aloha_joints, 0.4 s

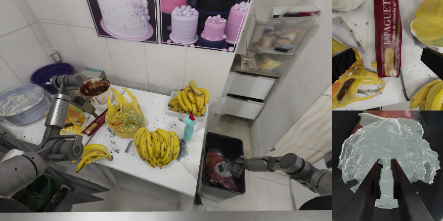R joints 128 -69 -44 26 99 -12 -147, 519 -446 -297, 21 4 -98, 21 -98 0, 11. L joints 36 84 -101 -57 8 100 27, 716 476 123, 18 -10 -98, -50 -87 -1, 96. Torso joints 228. Base. Camera 61 -1 881, 66 0 -75, -1 -100 0
[0.636, 1.464, -1.757, -0.992, 0.132, 1.745, 0.476, 1.00, 2.236, -1.204, -0.765, 0.448, 1.735, -0.216, -2.558, 0.12, 0.228, 0.000, 0.000, 0.000]

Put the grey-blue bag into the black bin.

[0.611, 1.466, -1.749, -1.028, 0.135, 1.805, 0.476, 1.00, 2.236, -1.204, -0.765, 0.447, 1.738, -0.216, -2.559, 0.00, 0.204, 0.000, 0.000, 0.001]
